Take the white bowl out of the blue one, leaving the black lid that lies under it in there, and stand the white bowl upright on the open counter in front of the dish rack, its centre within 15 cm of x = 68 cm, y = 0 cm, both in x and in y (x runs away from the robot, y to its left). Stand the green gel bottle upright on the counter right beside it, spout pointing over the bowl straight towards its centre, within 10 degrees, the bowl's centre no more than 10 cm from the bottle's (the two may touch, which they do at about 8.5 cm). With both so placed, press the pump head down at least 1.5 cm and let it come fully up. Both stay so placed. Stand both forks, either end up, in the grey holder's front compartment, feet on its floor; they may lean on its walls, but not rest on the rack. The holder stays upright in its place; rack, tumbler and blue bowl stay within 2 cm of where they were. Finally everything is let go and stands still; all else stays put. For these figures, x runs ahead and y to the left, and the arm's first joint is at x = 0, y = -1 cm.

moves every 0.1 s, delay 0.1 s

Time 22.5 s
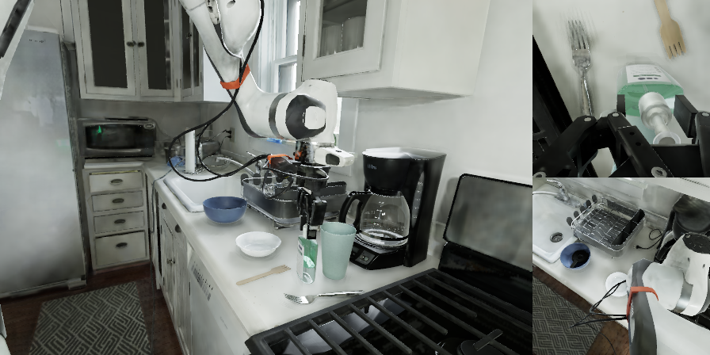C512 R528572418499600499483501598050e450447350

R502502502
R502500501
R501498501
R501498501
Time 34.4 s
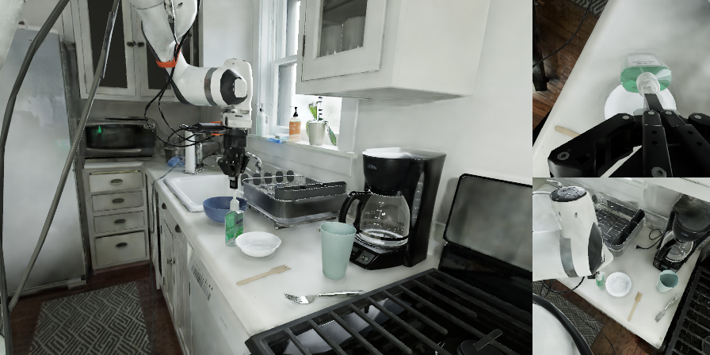C512 R478557464498600498552503585000e433445363

R504515504
R504516503
R504519503
R503522502
R503522502
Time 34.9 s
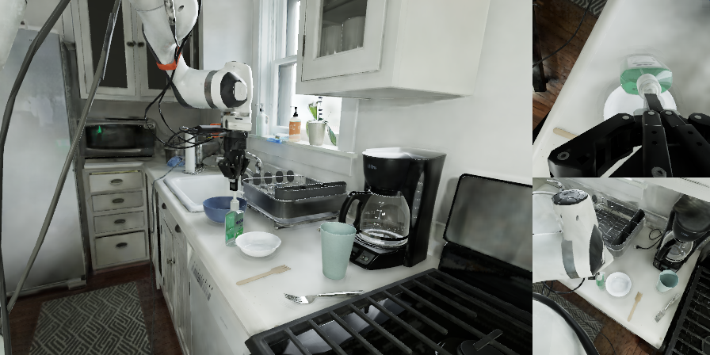C512 R478558464498600499552502585000e433446363

R503521502
R503520502
R504519502
R504517502
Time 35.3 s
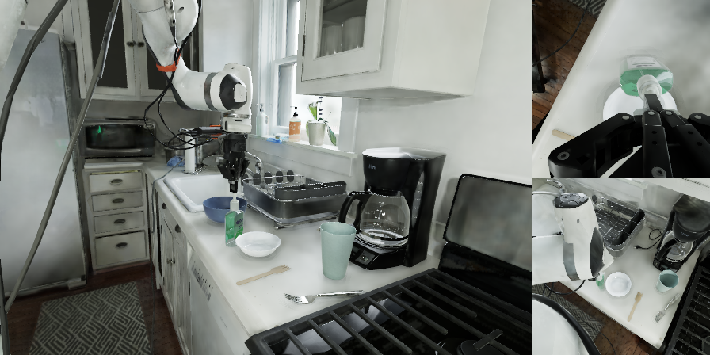C512 R478560464498600500552501585000e434446364

R503512502
R503505502
R502503502
R502504501
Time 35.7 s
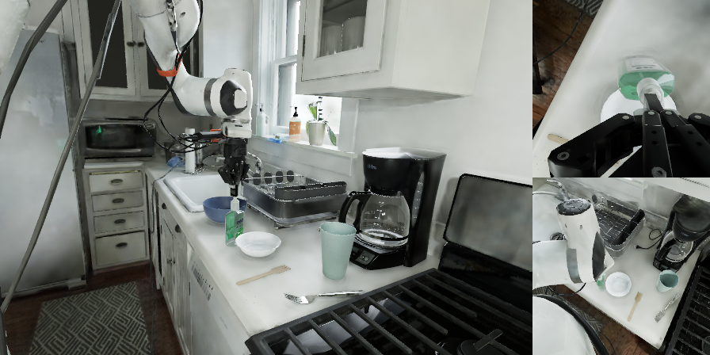C512 R478562464498600500552500585000e434446364

R502504501
R502504501
R502504501
R502504501
R502504501
R502504501
R502504501
R502504501
R502492501
R502480501
R504470499498496498539
R506461496498492497539
R508463489495485496536
R510470482493480495527
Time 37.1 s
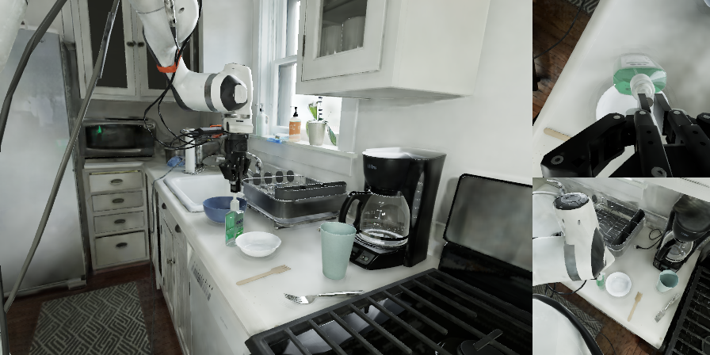C512 R480556465501600501547499588021e433446363

R511479477492476495518
R512481476492474494509
R512481474492474494500
R511480473492473494500
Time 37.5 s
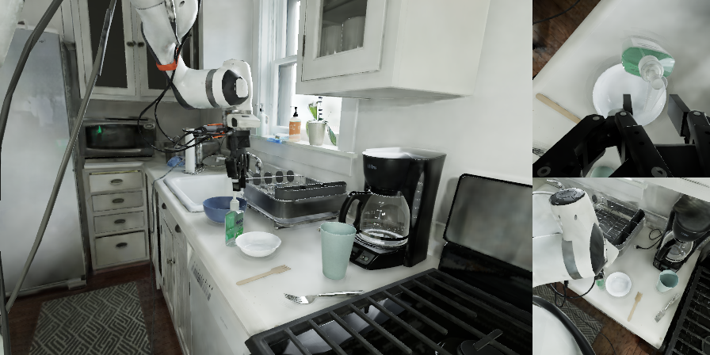C512 R483557461506600496524503597039e433445362

R511479471492473494500
R511478471493473494500
R511478471493474494500
R511478472494474493500
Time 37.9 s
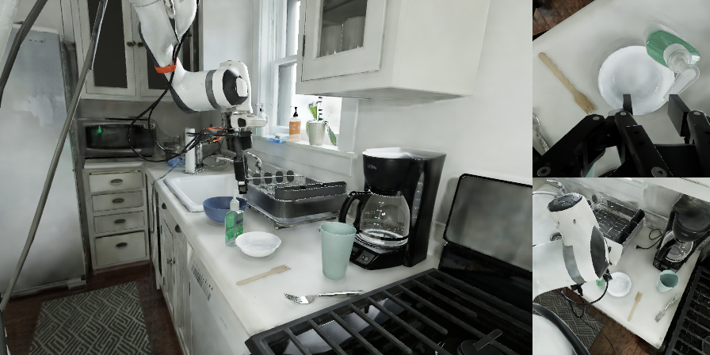C512 R487557455512599491497509600039e432444361

R512479473494473493500
R512480474495473493500
R513480475495473493500
R513480475495473493500
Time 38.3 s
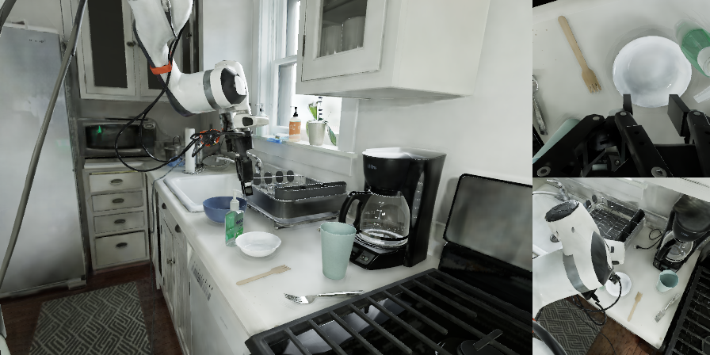C512 R490557449520597490471516594039e431441358

R513480475495473493500
R513479475495473493500
R514479475495473492500
R514479475496473492500
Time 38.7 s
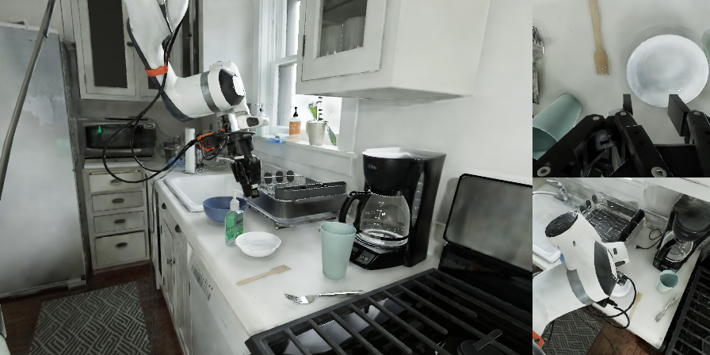C512 R493557444527596491447523582039e429439354

R514479475496473492500
R514480475495473493500
R514480475495473493500
R514480476495473493500
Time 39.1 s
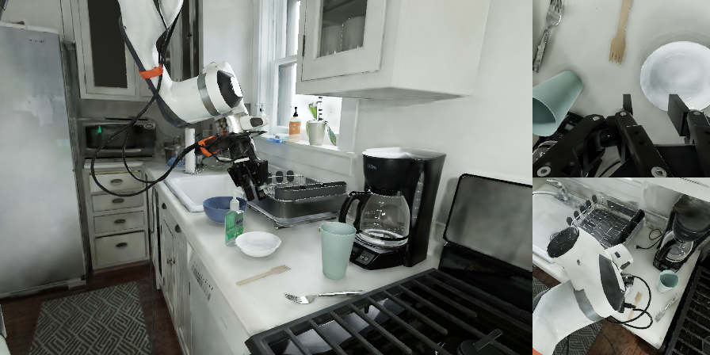C512 R497557438533594494428529563039e428437350

R514480476496473493500
R514480476496473493500
R514480476496473493500
R514481476495473493500
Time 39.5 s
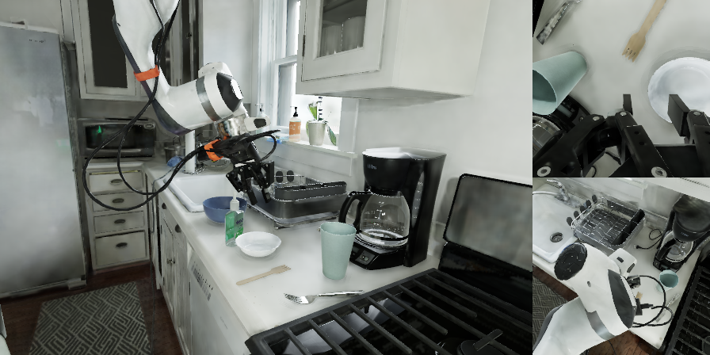C512 R500557433538593500415535539039e426436346

R514481477495473493500
R514482477495473494500
R515483478495473494500
R515483478495473494500
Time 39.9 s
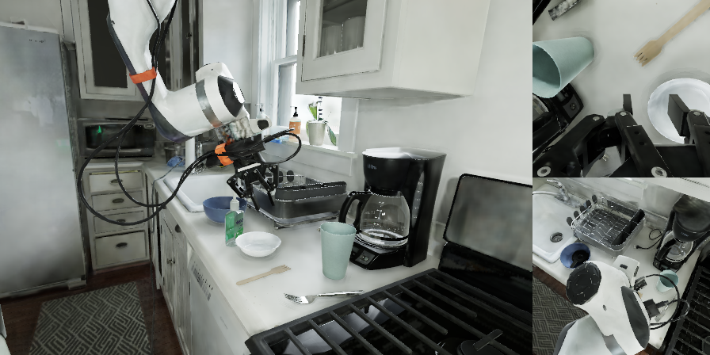C512 R503558427539592506408539512039e425434343

R515484478495473495500
R515484478495473495500
R515485479495473496500
R514485480495473497500
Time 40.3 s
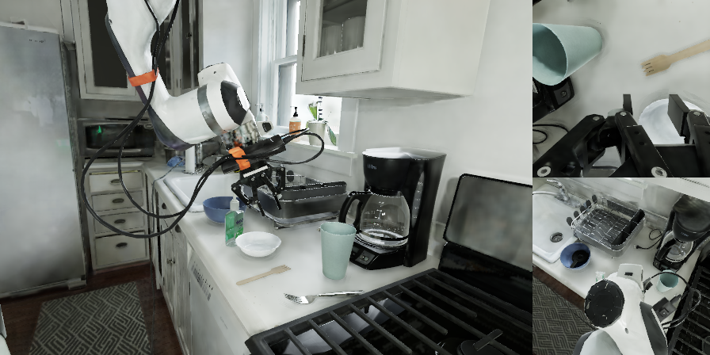C512 R507560422539591512410540483039e426434340

R513486480495474497500
R513487481495474498500
R513488481495474498500
R513489482495474499500
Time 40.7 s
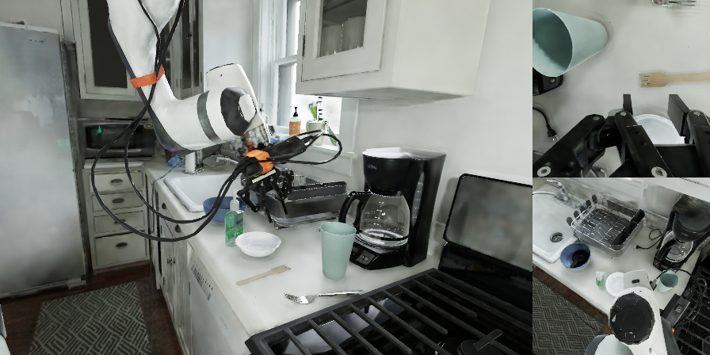C512 R510561417534592517418538457039e426434339

R513490482495474499500
R512491483495473500500
R512493484494473500500
R512495485494473501500
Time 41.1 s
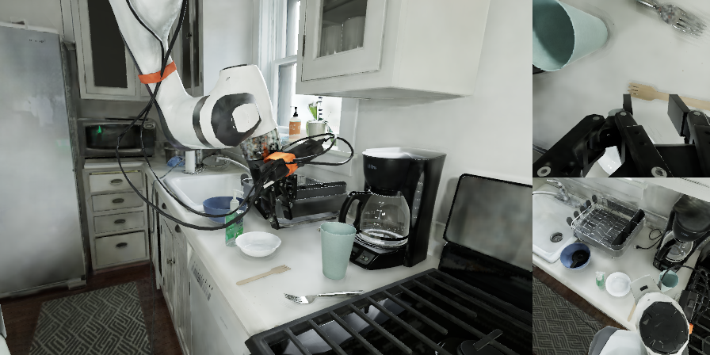C512 R513563411528594519433534434039e427434338

R511498486493474502500
R510500487492474503500
R511500490491474504500
R512500492491473505500
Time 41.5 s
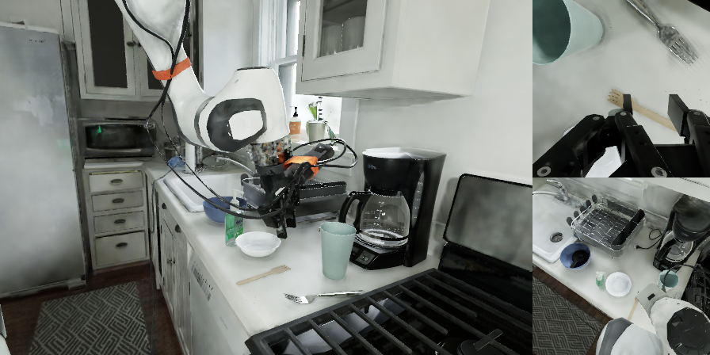C512 R515566404522596518452526416039e429434339

R514499494491474506500
R514500495492474506500
R514500495492474506500
R514500495492474506500
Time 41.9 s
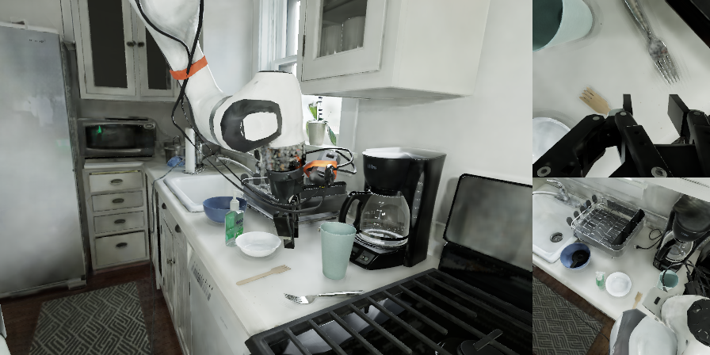C512 R518570400513598513475516404039e433436340

R513500495492474506500
R513499496493476506500
R512496498494481505500
R512495499495484504500
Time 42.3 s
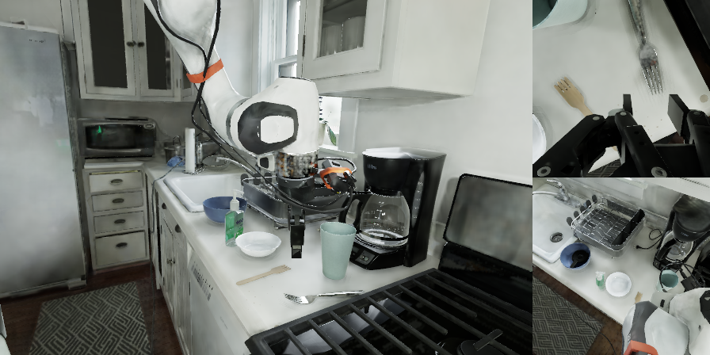C512 R520573396505600508498508400039e437437341

R511493499495486503500
R510492499495486503500
R510492498495487503500
R510491498496487503500
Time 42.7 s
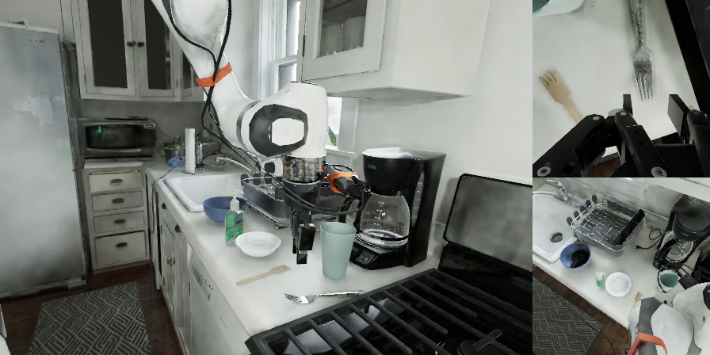C512 R521576394503600504511503401039e440439342

R510491498496488503500
R508490500497492502500
R507488502498495502500e505501494
R506487503498497502500e503500494
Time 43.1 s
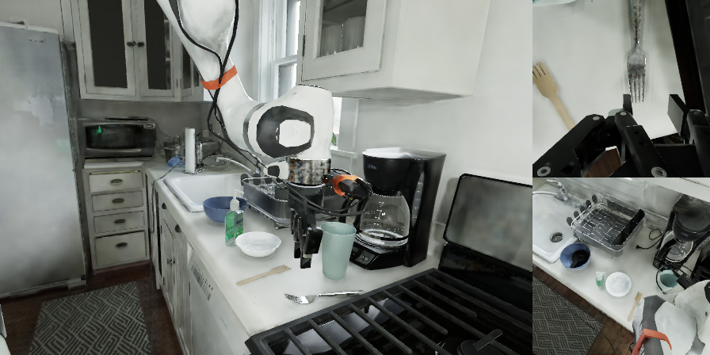C512 R522577393501600501519501402039e442440342

R506486503
R506485503
R505485503
R504487503
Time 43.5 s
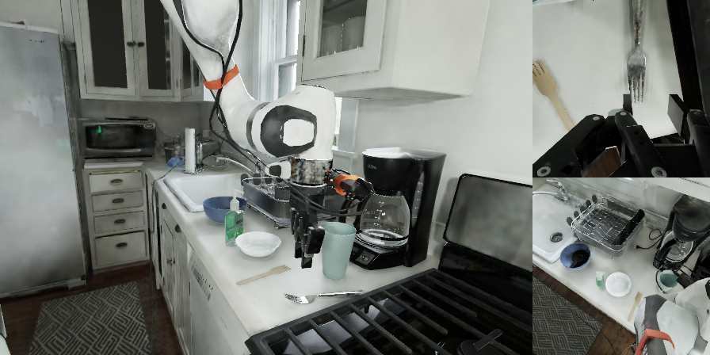C512 R523576394500600501521501402039e443440342

R502491501
R500495499
R498498499
R497499499
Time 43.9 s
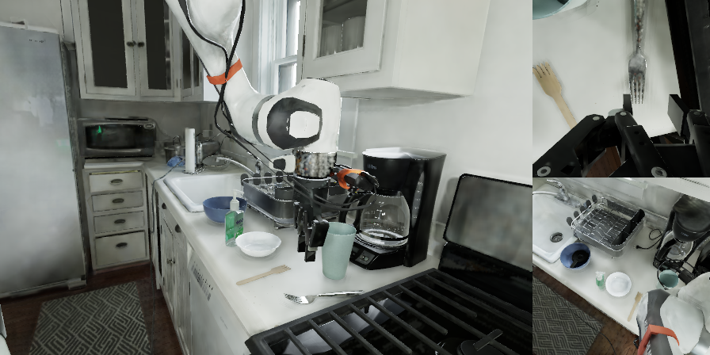C512 R524574394499600500522500402039e443440341

R498499499
R498499499
R498499499
R498499499
